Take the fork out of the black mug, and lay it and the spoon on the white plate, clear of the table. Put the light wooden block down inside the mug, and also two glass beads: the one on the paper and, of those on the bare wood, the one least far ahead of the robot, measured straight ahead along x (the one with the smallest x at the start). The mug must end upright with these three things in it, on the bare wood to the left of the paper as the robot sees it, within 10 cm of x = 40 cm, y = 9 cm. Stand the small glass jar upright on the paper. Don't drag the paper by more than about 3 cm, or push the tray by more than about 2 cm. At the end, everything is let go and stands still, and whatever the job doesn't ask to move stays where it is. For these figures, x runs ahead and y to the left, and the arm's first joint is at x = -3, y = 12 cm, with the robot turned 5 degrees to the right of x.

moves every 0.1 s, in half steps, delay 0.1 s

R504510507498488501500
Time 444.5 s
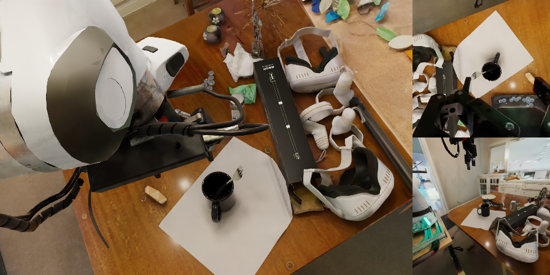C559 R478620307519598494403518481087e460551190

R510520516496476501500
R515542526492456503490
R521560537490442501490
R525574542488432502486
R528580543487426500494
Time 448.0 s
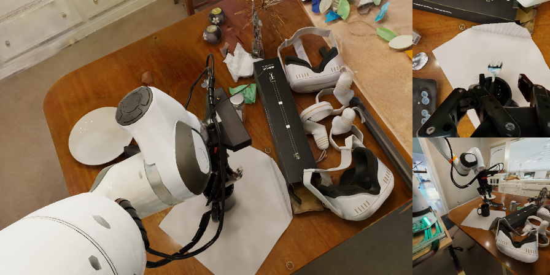C559 R493673332535593514537500407051e459553221

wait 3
R506518506
R510534511
R518552515
R524568519498502501500
R525574519
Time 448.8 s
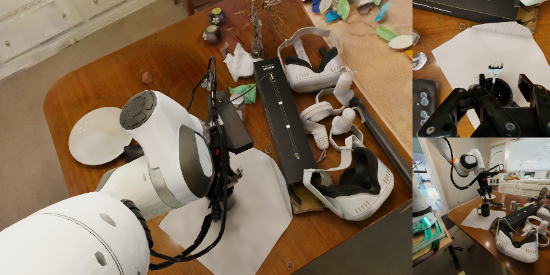C559 R494677332535593514537501407051e459554224

R526574521
R520560521
R516548522
R512532521
R510522522
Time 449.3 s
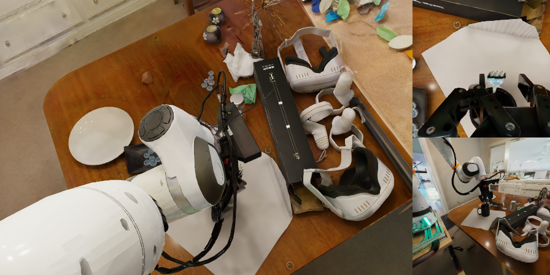C559 R497687332535593514537500407051e458556231

R509514520
R507510521
R507508519500502500460
R507508519500502500460
R507508519500502500460
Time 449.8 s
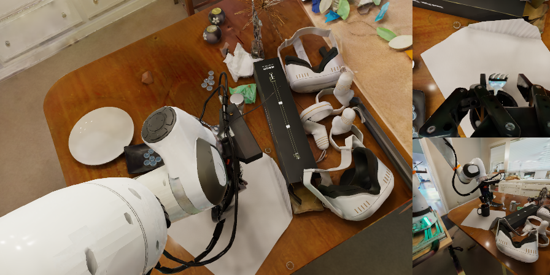C559 R498688333535593514537500407039e458557233

R506508517500502500461
R505508515500502500470
R504508511497500499473
R505482509497500499473
R506456504497500499473
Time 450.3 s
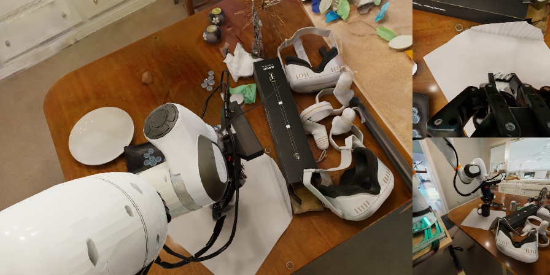C559 R499688335535593514536501407027e457557234

R509420501
R512388498
R511364494
R509354489
R502390480
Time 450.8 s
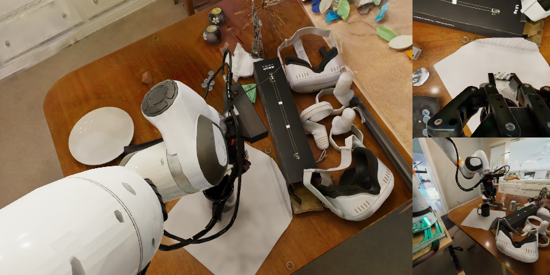C559 R502675339536592514536500407027e458556230

R494430477
R489468474
R488488477
R488494479
R490494478
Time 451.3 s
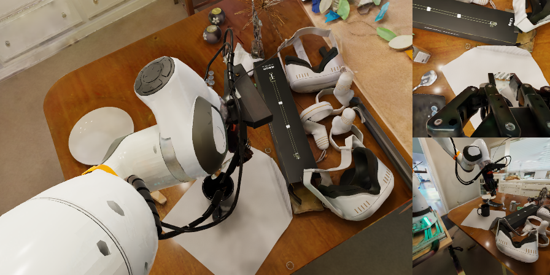C559 R503665339536592514536501407027e459554224

R492492482
R495490485
R495492487
R497496491
R498500494
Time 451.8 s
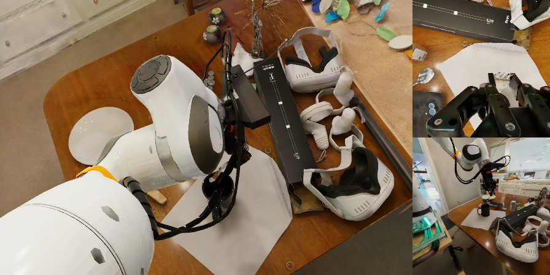C559 R502664336535593513536499407027e459553222

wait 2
R503502503
R503502503
R503502503
R501502504
R501502504
R501502504
R501502504
R501502504
R501502504
R501502504
R501502504
R501500504
R501500504
R501500504
R501500504
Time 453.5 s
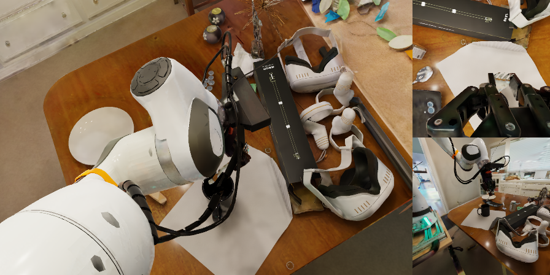C559 R501664336535593513536499407027e460553221

hold
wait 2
R486486509499502504490
R472474516498504507490
R430486537495506516490
R396502553490508525490
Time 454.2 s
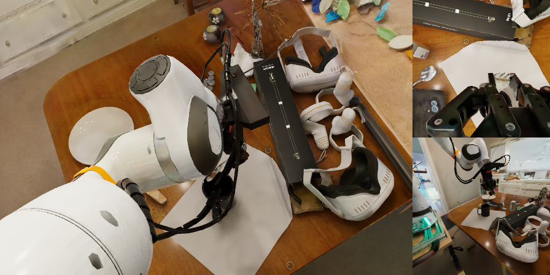C559 R499662338532594514535502406027e458554224

R365528568485510531490
R351548577483510531490
R347562583481512532490
R349568584482512534490
R352568585482512534490
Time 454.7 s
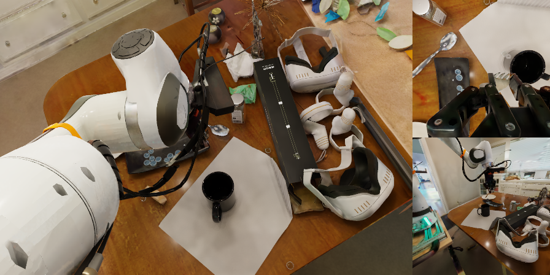C559 R472670350513599506528503404027e454559236

R352566587485510535490
R352564587485510535490
R350562586487510536490
R350562586487510536490
R350562586488512538490
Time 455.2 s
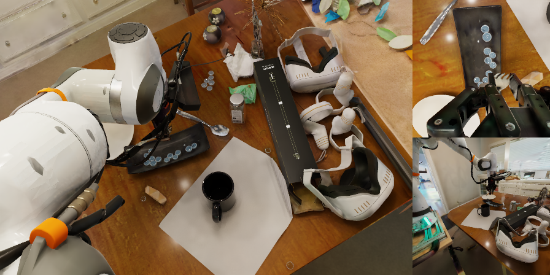C559 R444683365491600501520502402027e448571254

R348562586488512538490
R346562587488512538490
R344562588488514538490
R342562588488514538490
R347562584490514537490
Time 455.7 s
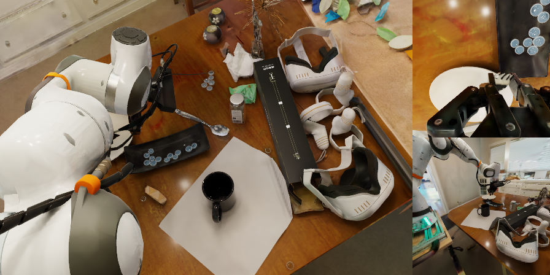C559 R420694377471596498514503401027e446586267

R355562582489512536490
R387562564491510529490
R415560548491508524490
R447552529493504515490
R463542517493502511490
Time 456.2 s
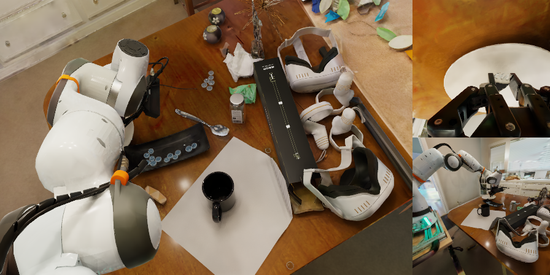C559 R400709389454589498507502400027e445608278

R473528507494500506490
R473518503494500506490
R474504498495500504490
R475496494495500504490
R476494491495500504490
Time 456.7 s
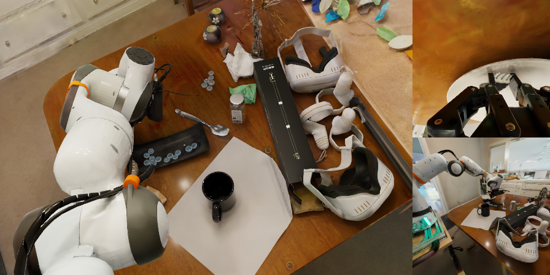C559 R400714391453588499506502400027e445615280

R476494491495500504490
R476494491495500504490
R476494491495500504490
R480494492494498502490
R485496494
R491498499
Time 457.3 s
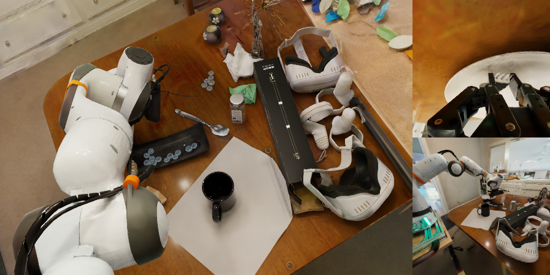C559 R397713390451587497507500400027e445615280

R496502499
hold
R504504499
R506502500
R506500500
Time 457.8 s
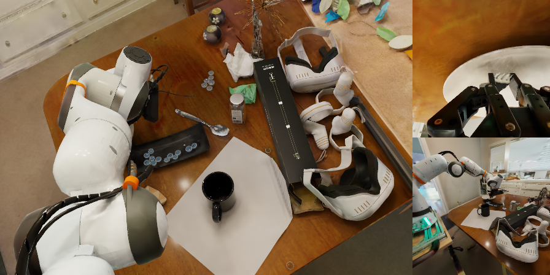C559 R396713390451587496507500400027e444616280

hold
hold
hold
hold
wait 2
R500500500500500500515
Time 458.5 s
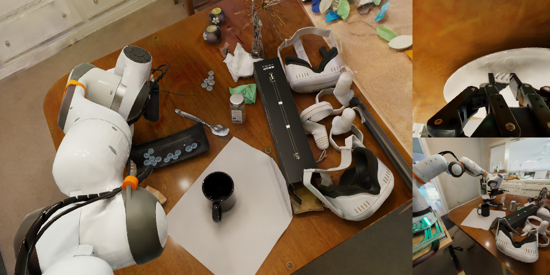C559 R397713390452587496507500400027e444616280

R500498500500500500515
R500494500500500500515
R500490500500500500509
R499468498
R501446497
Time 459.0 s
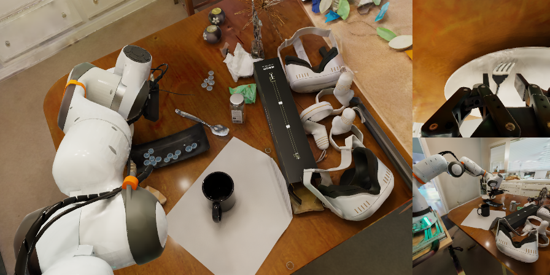C559 R397712391451587497507500400042e444615280

R534432499502512487500
R566426501504522475500
R603444498504532463495
R627464494504536456495
R638484490503540454494
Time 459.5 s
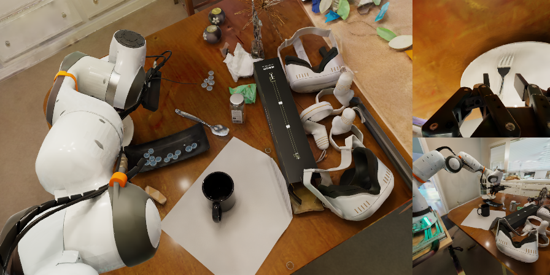C559 R405702395461592503497502400039e443608278

R642498489501542453500
R642506489499542454495
R641508492499542454500
R640510496497542454500
R639510499495542455500
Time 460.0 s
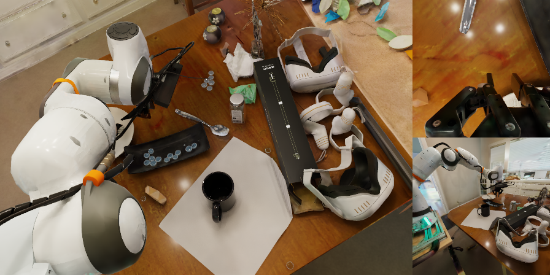C559 R435701396495600508469506405031e441602275

R633516501494540458500
R627522505490540459500
R603528509490532465500
R579532515492526471500
R548528515495516480500
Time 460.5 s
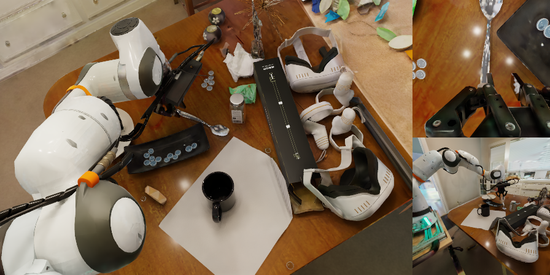C559 R457702395519598500450510414031e441607277

R526522514499508490500
R515514512500504494500
R513508508
R515504506
R515504506
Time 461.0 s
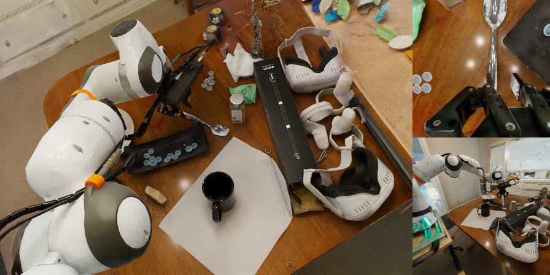C559 R458704396524597499447512416031e441613279

R512506504
R507506502
R500506500
R496504499
R494500500
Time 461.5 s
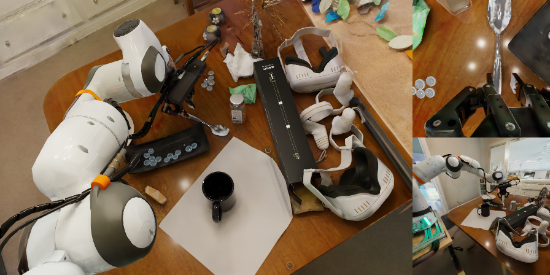C559 R461705397525597498447512416031e442615279

R496498499
hold
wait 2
R497510503501498508500
R494520508501496515500
R494532513501496523500
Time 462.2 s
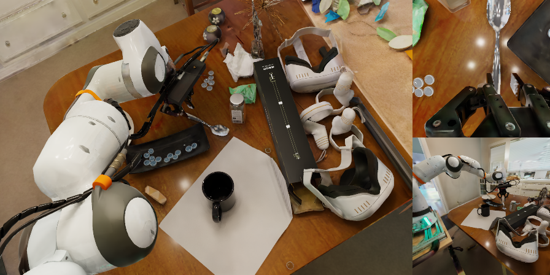C559 R460706396523597498446511416031e443615280

R494542519503494527500
R494552519503492522500
R494558519503492516500
R491554518504492511500
R488548519504492507500
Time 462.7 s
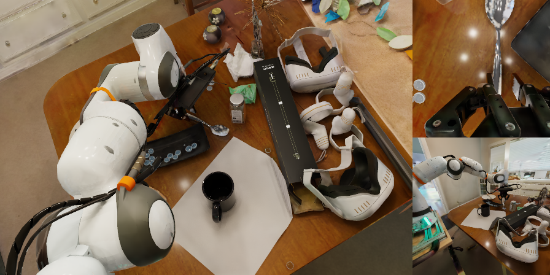C559 R460713397512599497445504416031e448619281

R489534518506492504500
R489524518506492504500
R491516516506494504500
R493514515504494505500
R494514513504494505468
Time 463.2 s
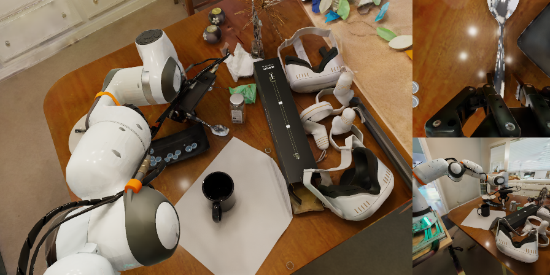C559 R460716398512599498446505416031e448623281

R493514511504494505468
R493514509504494505471
R494516508504494505481
R494516508503494503484
R496516506503496503485
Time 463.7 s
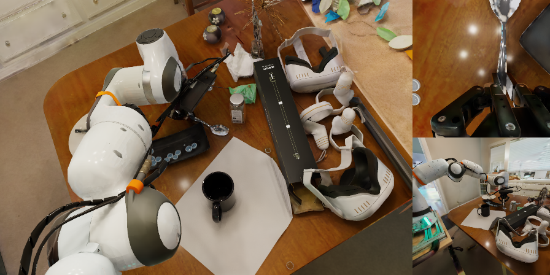C559 R459716399511599499447505416016e449623281

R495498504503496501485
R498482501
R498454501
R499426498
R499428498
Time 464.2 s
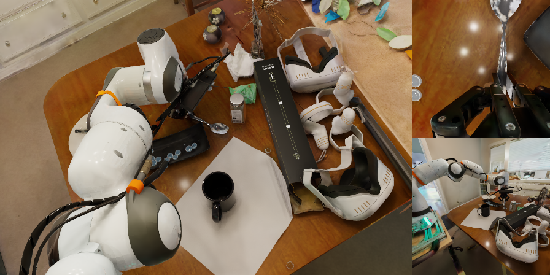C559 R459715400510600501448506415015e449623281

R500438494
R501460485
R502476480493500498490
R503482478493500498490
R504482480493500498490
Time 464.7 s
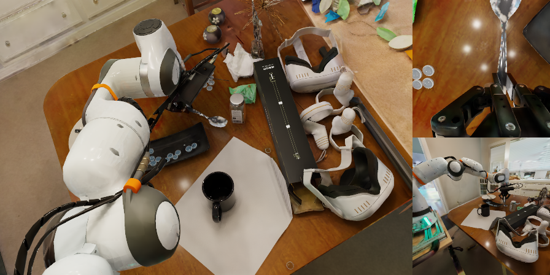C559 R459709401509600502448506415015e449620281

R503482484
R502484487
R501490489
R499496492
R501500496
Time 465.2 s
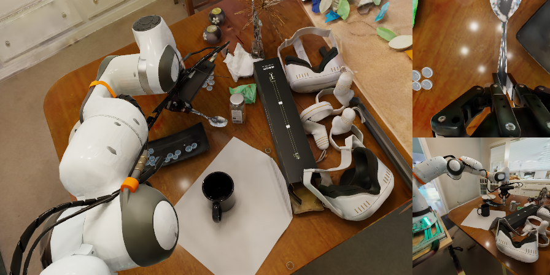C559 R459707400510600500448505415015e449619281

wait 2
R503502503
R501502504
R501500504
R501500504
R501500504
hold
R499500504
R499500504
R499500504
R499500504
R499500504
R499500504
R485482501503496501490
R472464497501492502490
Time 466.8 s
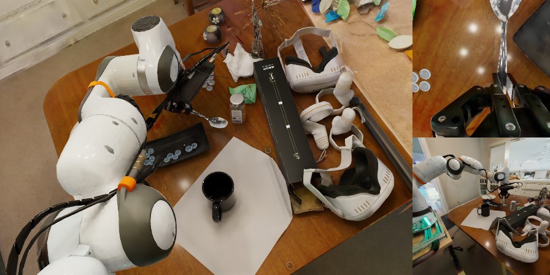C559 R459707399510599499448505415015e447616280

R426456483501482504490
R387456467499476504490
R350466450498468505490
R332476437496466506490
R329486432494464506490
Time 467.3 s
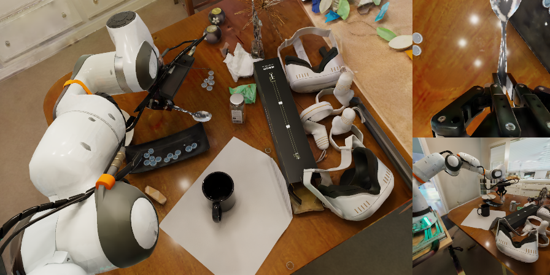C559 R439699397508600502462505408015e441609277

R334492430494464508490
R340496435496464508490
R343498438496464508490
R343500438496464506490
R344502440496464506490
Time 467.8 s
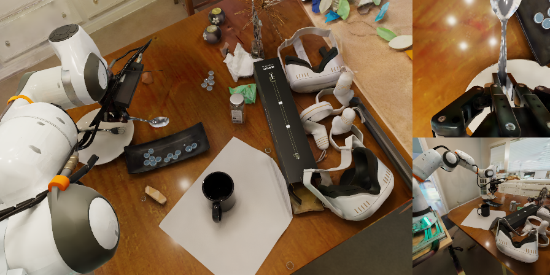C559 R405698387503600501484502401015e430603272

R350512446498464505490
R358520450498466505490
R397538464497472503490
R431556479499480503490
R470566498499488503490
